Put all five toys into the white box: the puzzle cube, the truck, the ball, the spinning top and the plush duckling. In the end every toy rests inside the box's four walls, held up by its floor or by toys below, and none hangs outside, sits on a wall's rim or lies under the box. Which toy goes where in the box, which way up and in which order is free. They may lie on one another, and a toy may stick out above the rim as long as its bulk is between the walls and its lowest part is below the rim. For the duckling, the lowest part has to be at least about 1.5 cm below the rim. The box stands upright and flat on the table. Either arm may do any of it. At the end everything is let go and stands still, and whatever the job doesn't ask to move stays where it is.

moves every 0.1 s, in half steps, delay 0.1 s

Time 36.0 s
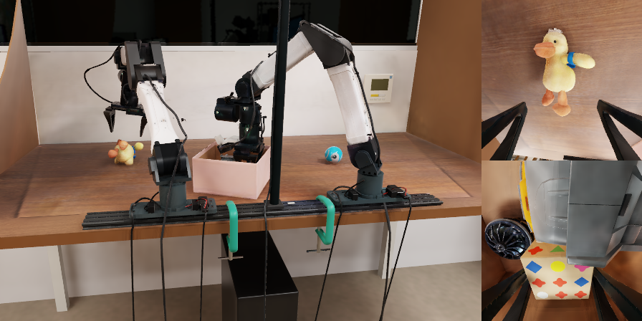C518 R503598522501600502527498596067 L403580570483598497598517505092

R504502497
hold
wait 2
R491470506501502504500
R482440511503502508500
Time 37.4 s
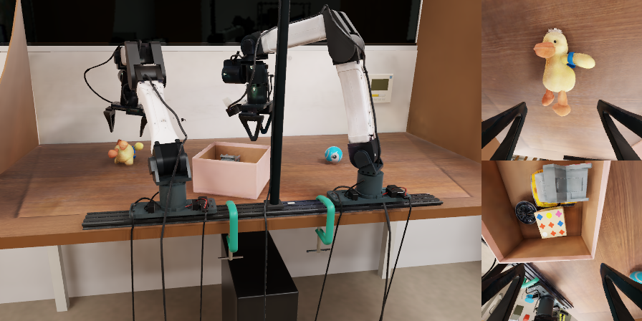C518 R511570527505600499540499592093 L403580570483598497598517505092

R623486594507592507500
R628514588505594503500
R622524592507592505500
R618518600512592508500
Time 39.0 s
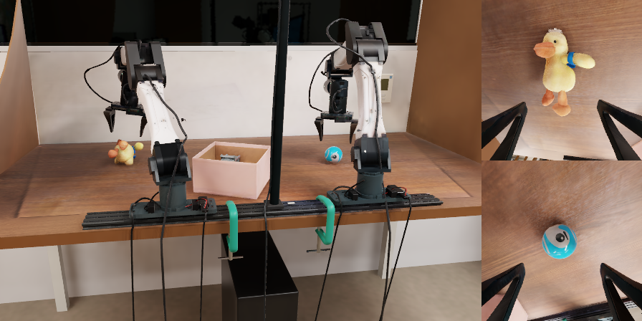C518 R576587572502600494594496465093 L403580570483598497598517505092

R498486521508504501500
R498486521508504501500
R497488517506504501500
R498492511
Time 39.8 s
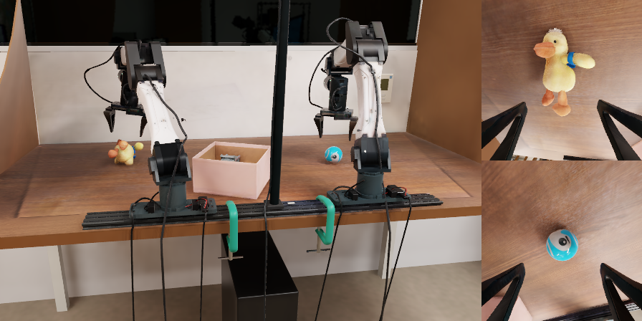C518 R576585575502600498593498463093 L403580570483598497598517505092

hold
R501524492496498501500
R501548484492498501500
R500572476490498500500
R501590469488498500500
R502580475490498500500
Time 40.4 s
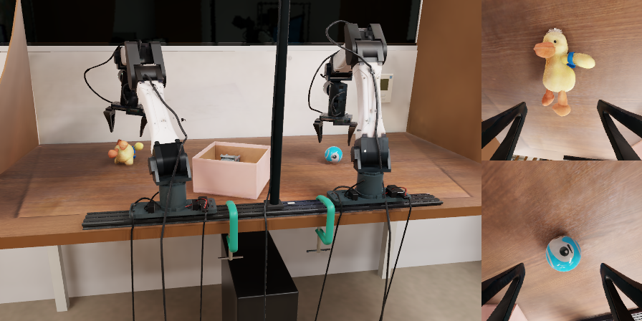C518 R576591576502600499593498462093 L403580570483598497598517505092

R500566480492498499500
R502542489496498501500
R501528494500498500500
R502518489
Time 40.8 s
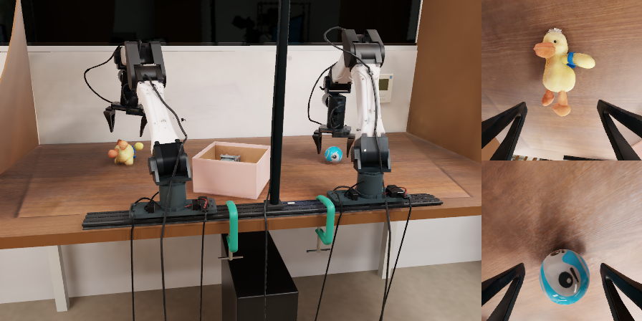C518 R576600577502600500593498462093 L403580570483598497598517505092

R501514482
R502514479494498499500
R502514479494498499500
R502514479492498499500
R500512478492498499500
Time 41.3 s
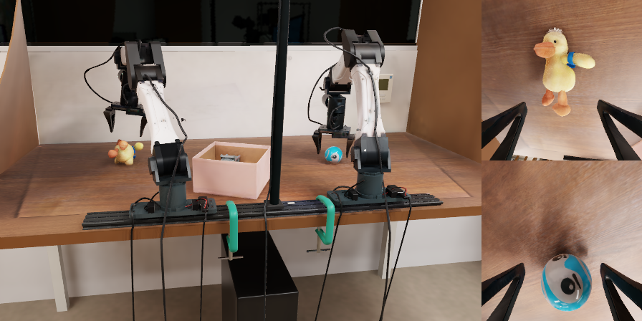C518 R576601578502600501593499462093 L403580570483598497598517505092

R501510482494498501460
R501506486496498501460
R501502494498500500460
R502498498500500500460
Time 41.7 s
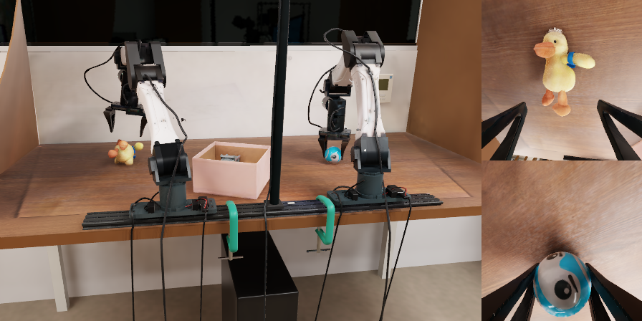C518 R576602575502600498593498463051 L403580570483598497598517505092

R502498500500500500460
R502498500500500500460
R502498500500500500460
hold
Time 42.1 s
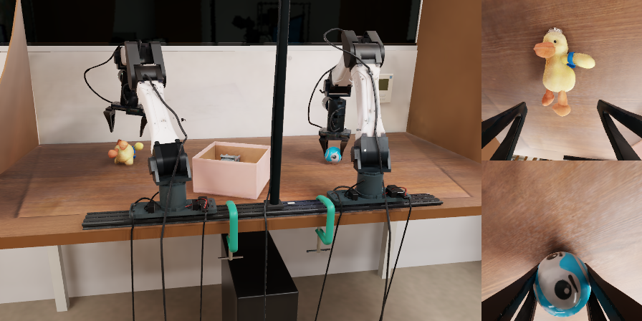C518 R576602575502600498593498463048 L403580570483598497598517505092

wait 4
R498468511506500499490
R496440521510500500490
R473408507510498500490
R451382499514496501490
R416366477516492501490
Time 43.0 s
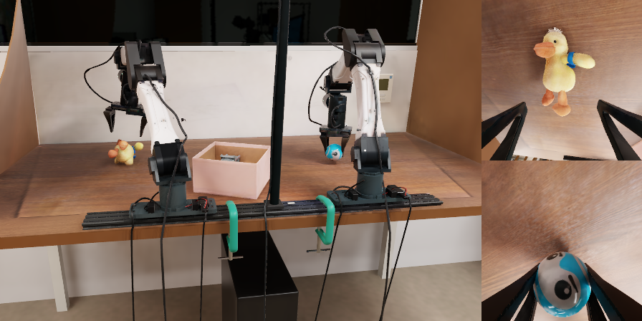C518 R576597573502600495593496464048 L403580570483598497598517505092

R390364463519490503490
R374374446517490503490
R373382440515494503490
R368400433511496504490
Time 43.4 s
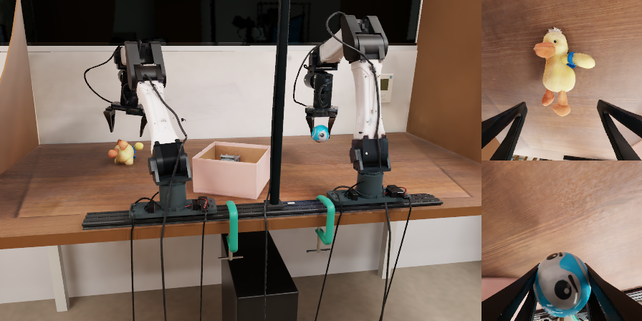C518 R559579563502600497596497473048 L403580570483598497598517505092

R363412429509496504490
R360428422509498506490
R355436419510498508490
R354448413510500508490
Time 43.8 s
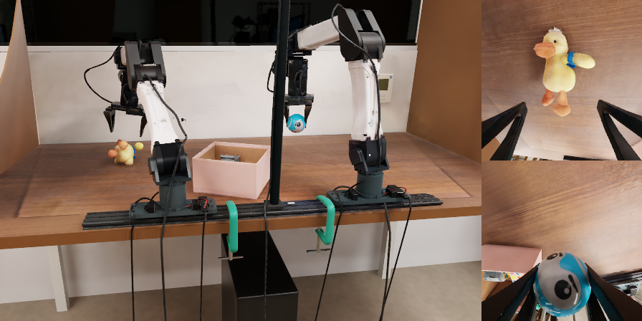C518 R536568548503600497598497483048 L403580570483598497598517505092

R354458411508500509490
R355478407505500507490
R355498407501500504490
R362518409498500502490
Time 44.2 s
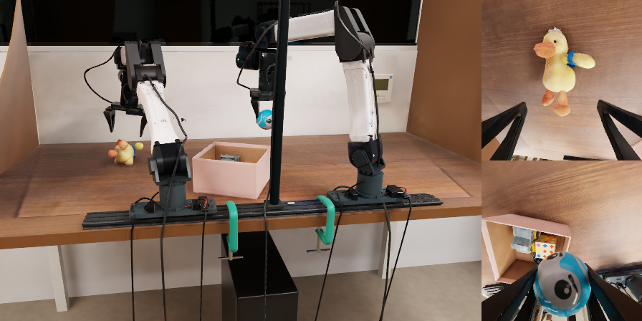C518 R512563532499600500600501492048 L403580570483598497598517505092

R368526412498500502490
R387526425500502502490
R401526437500502502490
R431522454
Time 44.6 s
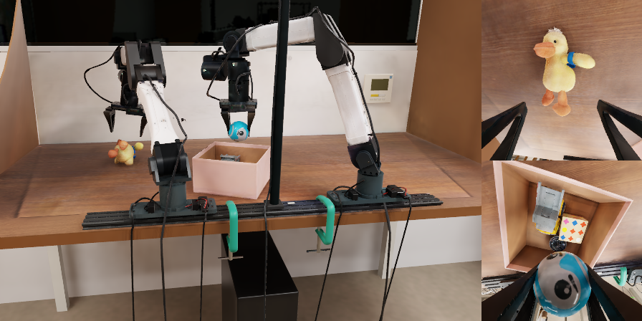C518 R493569518502600498600498497048 L403580570483598497598517505092

R453520464500504502490
R471506477
R477500486
R478496492
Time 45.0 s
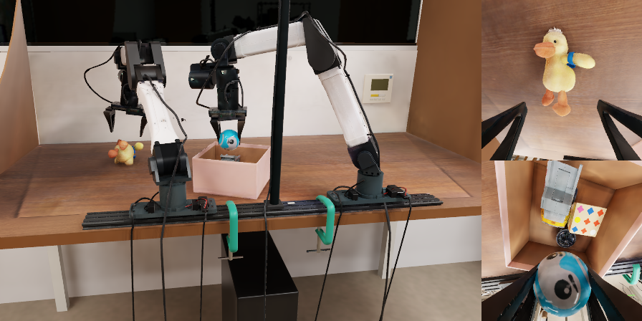C518 R488573513504600498600496497048 L403580570483598497598517505092

R479494494
R479494494
R479494494
R484498493
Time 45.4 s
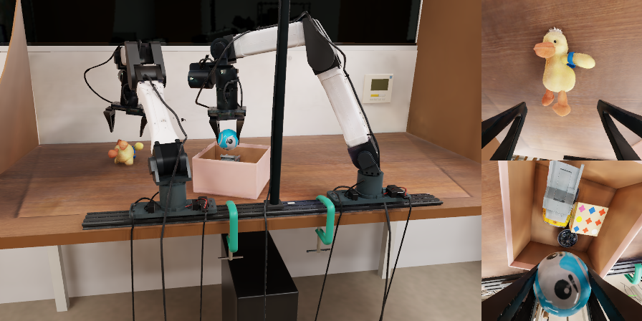C518 R487572513503600498600497496048 L403580570483598497598517505092

R491500496
R496500499
hold
hold
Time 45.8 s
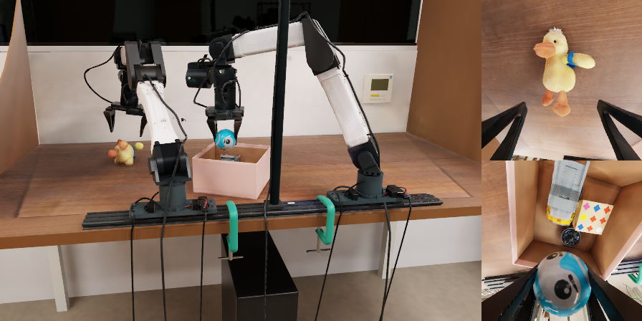C518 R486572512502600498600498496048 L403580570483598497598517505092

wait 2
R506528499499498496490
R512558498498498490490
R520586496496498489490
R524602496496498487490
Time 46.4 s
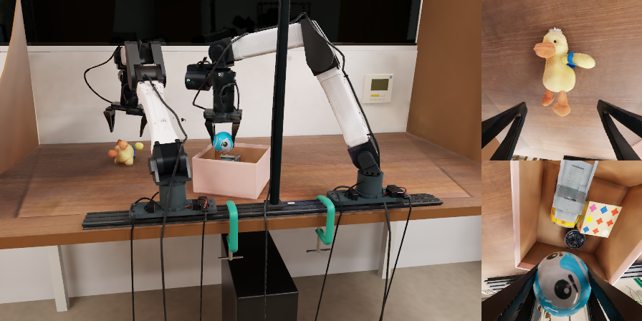C518 R484576513500600499600500496048 L403580570483598497598517505092

R526594495496498489490
R526582495496498491490
R516554499499498494490
R507532503500498500490
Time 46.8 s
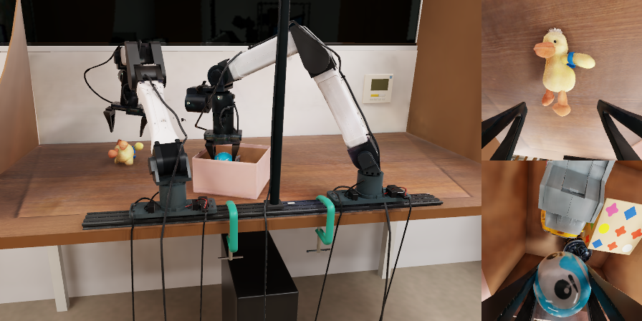C518 R484590513502600498600498496048 L403580570483598497598517505092

R507516503
R514512499
R520512498499498494490
R520510498499498494490
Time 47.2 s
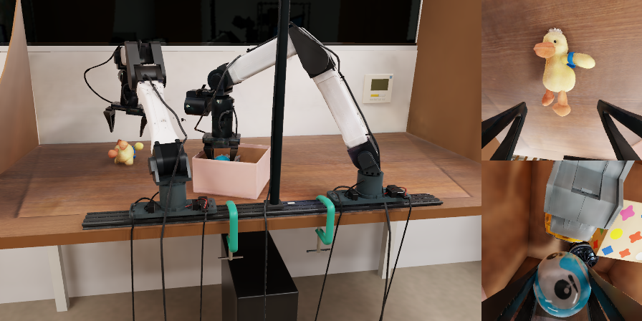C518 R483591513499600499600501496048 L403580570483598497598517505092

R520510498499498494523
R514506499499498496523
R509502503500498498519
R505498503
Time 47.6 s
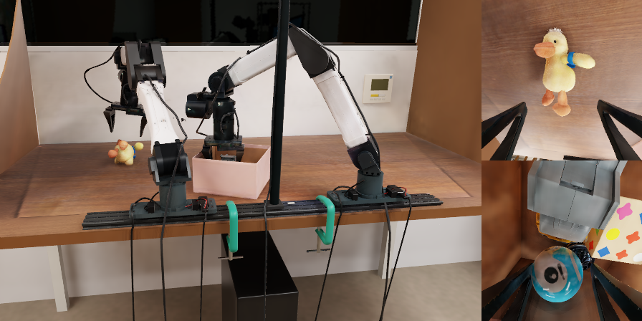C518 R484593512502600498600498496070 L403580570483598497598517505092

R502496502
hold
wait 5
R491468504503502504500 L499526496498502498500
R483438507503502508500 L497554492493504497500
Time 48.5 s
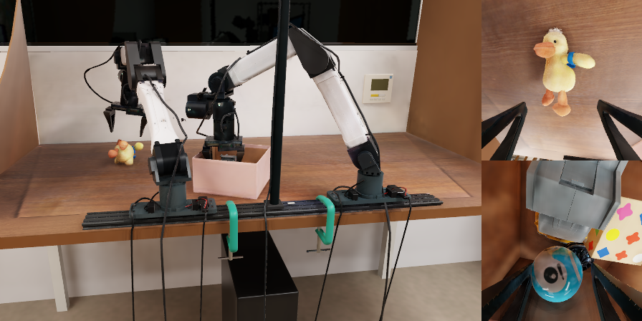C518 R485593512502600498600498497070 L402581570483598498598518505092

R487410506503502508500 L494580489491504496500
R493392505503502508500 L490592488491504497500
R503388514511500514500 L488590488493502497500
R505392528520498523500 L491586483491502496500
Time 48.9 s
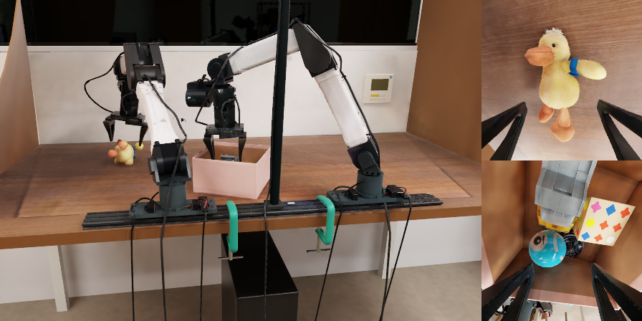C518 R486582512504600497600496497070 L401590571482598498598518503092

R532404551539496534500 L490558492496502499500
R562418574552494541500 L490536500500502500500
R601422585565496543500 L494520499
R627422585573496542500 L497518494
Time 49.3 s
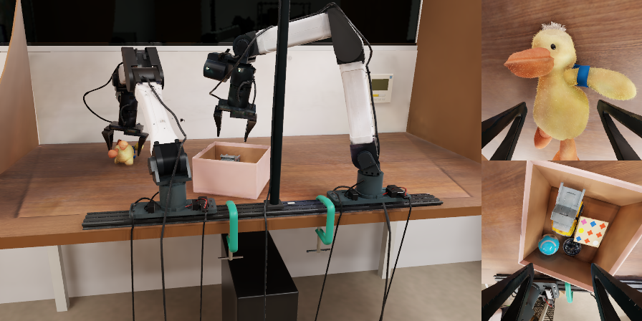C518 R492568518481597515598519501070 L399597571482598499598518503092

R644426563571494534500 L501518492
R652432543566496527500 L501518492
R651468527556496518500 L501518492
R648498518552496515500 L501518492
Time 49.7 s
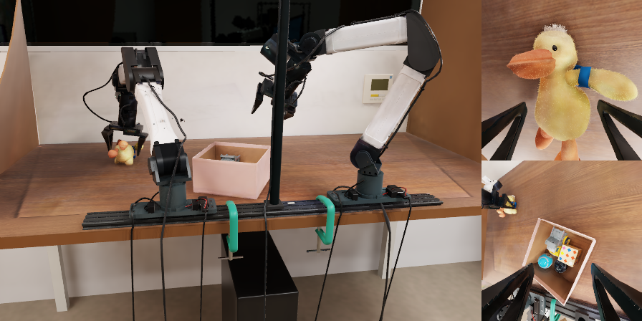C518 R515555526457577547590543512070 L399597571482598499598518503092

R626524512542496509500 L501516492498500498460
R598530504534492506500 L501512494498500498460
R555510502523488506500 L501506496498500500460
R526494497517484505500 L502502498498500500460
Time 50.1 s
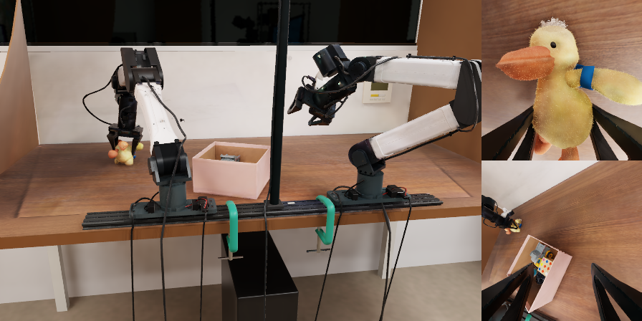C518 R539557528453559566586547519070 L399599571482598499598518503055

R501486496511484502500 L502502498500500500460
R491492496506486501500 L502502500500500500460
R489498496502490500500 L502502500500500500460
R494498499
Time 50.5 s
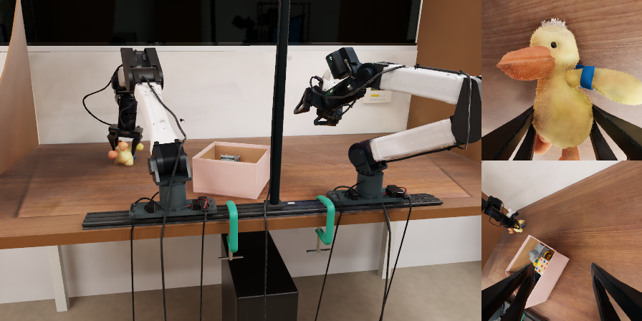C518 R541556528449555567585547526070 L399600570482598498598518503054

R494496501
R496498501
R496498501
hold
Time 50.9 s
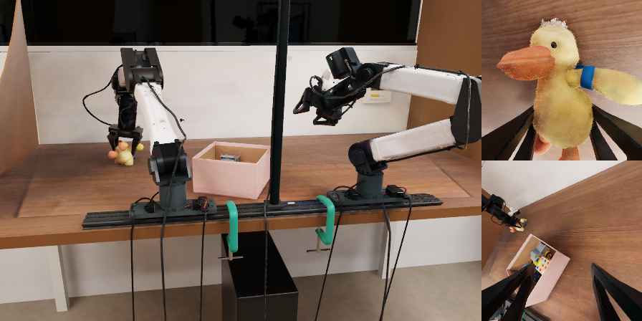C518 R541556528448554566584547528070 L399600570482598498598518503054

hold
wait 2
L502476500
L504452499
L525422489502506500490
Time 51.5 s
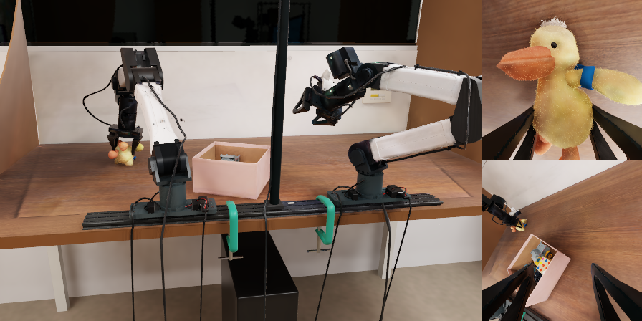C518 R541556528448554566584547528070 L399599570483598497598517502054

L542396486504512501490
L570366473508520499490
L597346466510528498490
L616348458512534498490
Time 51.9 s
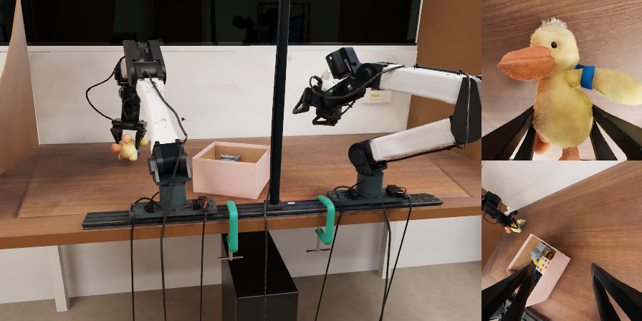C518 R541556528448554566584547528070 L406590562486599491599514496054

L626364453511534496490
L632388443507536493490
L635404439506536491490
L641422436506538489490
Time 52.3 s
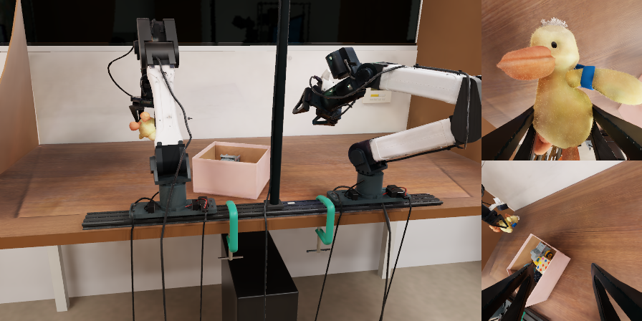C518 R541556528448554566584547528070 L427571552487599493597511478054

L644432433506538487490
L648446428505538485490
L649458426507538484490
L651474424507536484490
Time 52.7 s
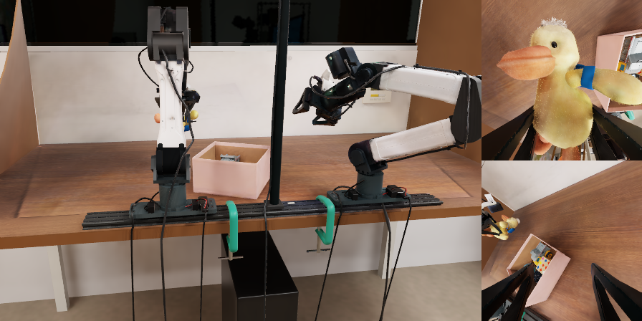C518 R541556528448554566584547528070 L451564540491599493590504456054

L650486422505532483490
L643502423503528483490
L635514425503524483490
L612518437503518485490
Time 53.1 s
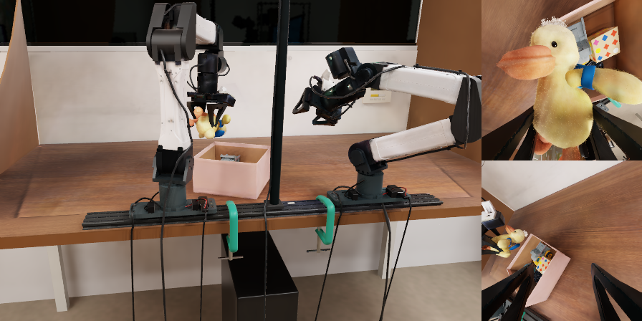C518 R541556528448554566584547528070 L475565525495600492576498435054

L594518444502514487490
L569504467504506487490
L558490483508504486490
L538482497510498488490
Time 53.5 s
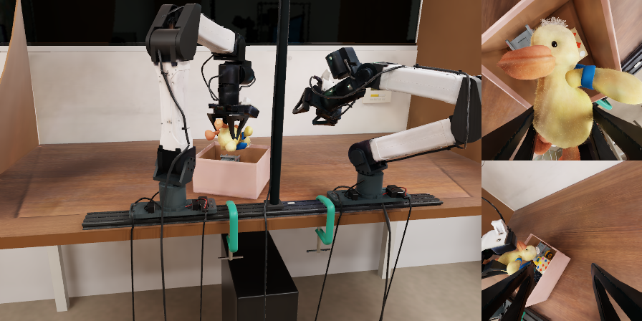C518 R541556528448554566584547528070 L489571517498600491568495427054

L522480500508498490490
L512480500507496493490
L511480502507498493490
L511480502507498493490
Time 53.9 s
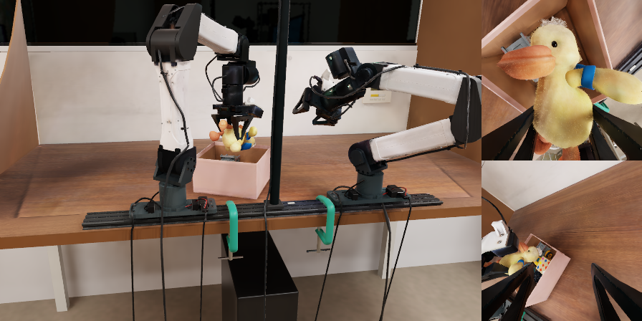C518 R541556528448554566584547528070 L491571516499600491568495427054

L511480502507498493490
L511482502507498493490
L509486503505500495490
L507490503
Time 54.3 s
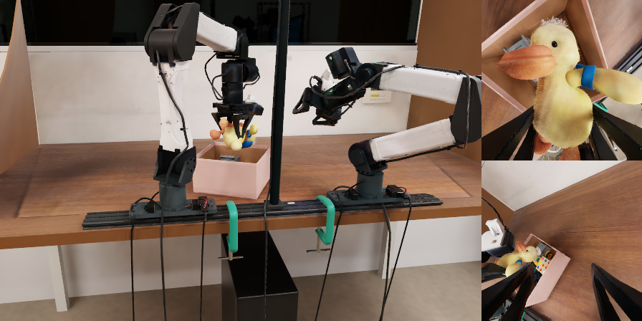C518 R541556528448554566584547528070 L492570516501600493569495428054

L505494505
L503494506
L503494506
L503494506
L501496504
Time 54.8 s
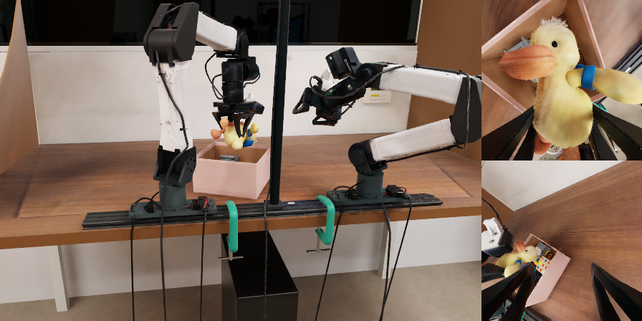C518 R541556528448554566584547528070 L492569516502600494569495427054

hold
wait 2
L497522496496502503490
L495544493492502503490
L496566489491504506490
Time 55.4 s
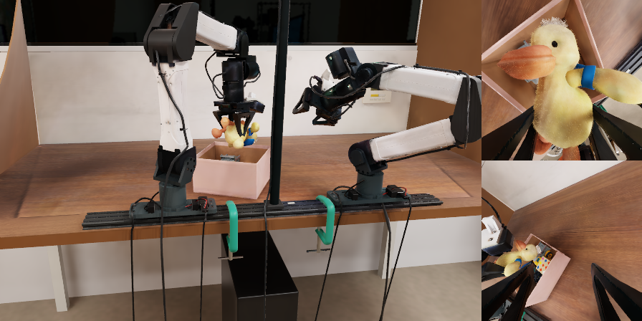C518 R541556528448554566584547528070 L493569517503600496569495427054

L495584483487504506490
L494580481487504508490
L494574477487504508490
L497552484491504506490
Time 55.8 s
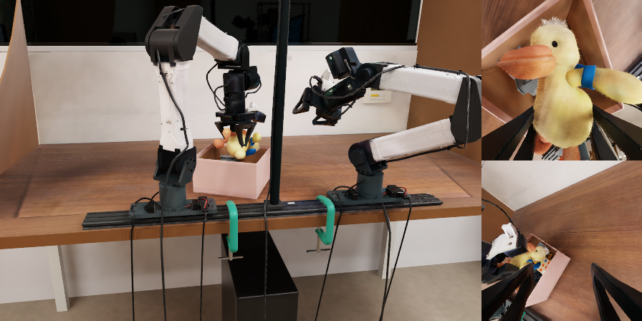C518 R541556528448554566584547528070 L494577518504600497568495427054

L497538494494502503490
L495530493494502503490
L491530485491502506490
L488530480489502508490
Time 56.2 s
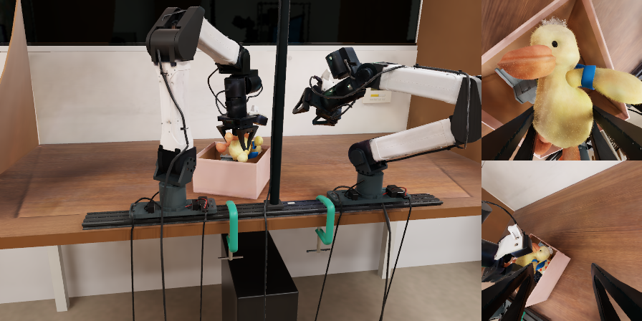C518 R541556528448554566584547528070 L496579520505600499568496426054

L489530482489502506490
L489530482489502506524
L489530482489502508524
L489522486491502506520
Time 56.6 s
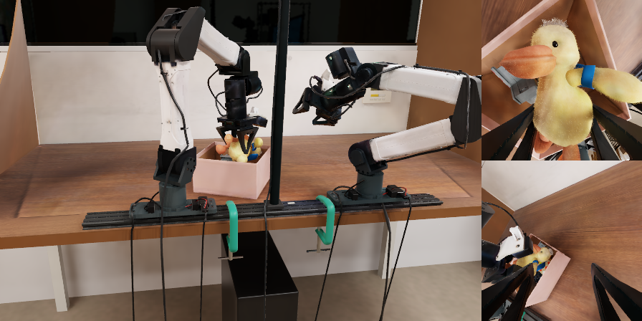C518 R541556528448554566584547528070 L495581519504600498568495427067

L492514491494502503500
L495506495
hold
hold
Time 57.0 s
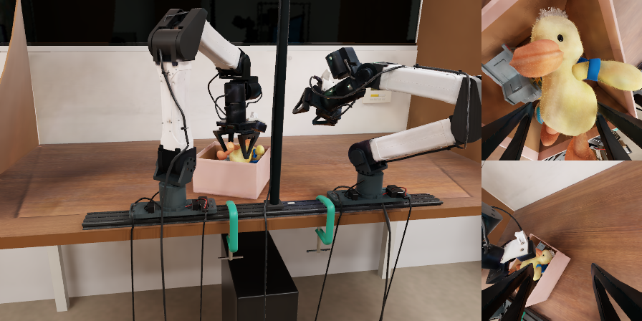C518 R541556528448554566584547528070 L494583517503600495567494426077

hold
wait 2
L505472507504500499500
L509446515508500497500
L509414519509498494500
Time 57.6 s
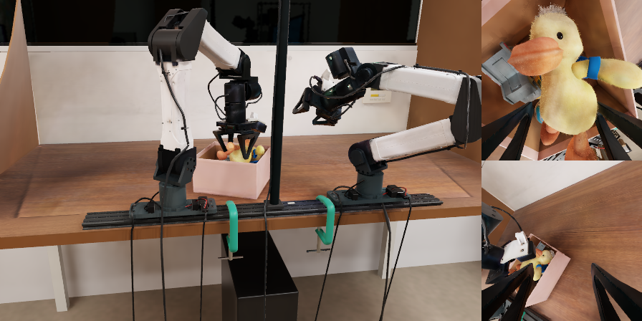C518 R541556528448554566584547528070 L494582517502600493567494426077

L512392522511498494500
L508376521513498494500
L504366524517498491500
L482392538525496493500
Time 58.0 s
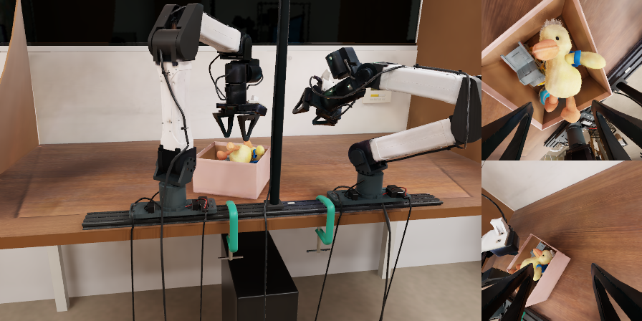C518 R541556528448554566584547528070 L494568517501600492567494426077

L462424550532494496500
L427450576544488498500
L403456603557486500500
L391482607561488501500
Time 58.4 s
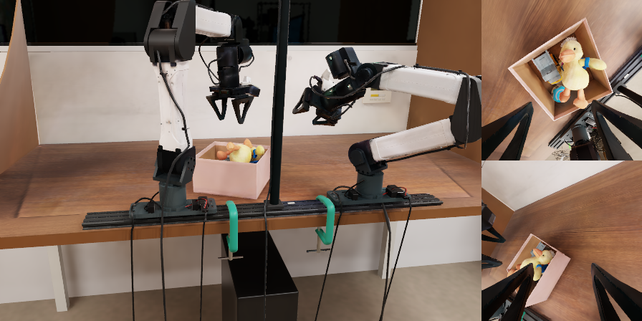C518 R541556528448554566584547528070 L489558527506600508571501430077

L390514589552492505500
L406534564538494507500
L423538547528496507500
L448512536525500506500
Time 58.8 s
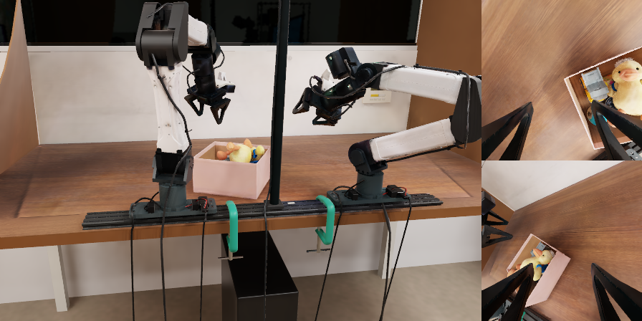C518 R541556528448554566584547528070 L472563544505593536577519439077

L462488535525500504500
L480474522518502501500
L489474508512500500500
L496478503508500499500
